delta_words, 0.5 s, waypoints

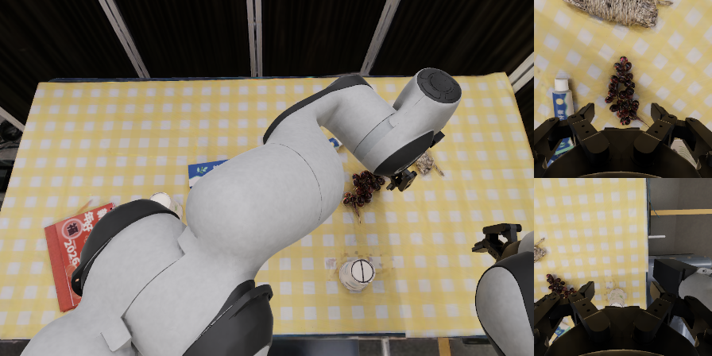R 360 616 67, 0 100 0, -6 0 -100, 85. L 251 762 322, 0 100 0, 59 0 -81, 85. Camera 864, -1 93 37, 100 1 0

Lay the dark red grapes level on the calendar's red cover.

R tipaway 0 L right 13 down 2 away 6 ccw 1 close 1
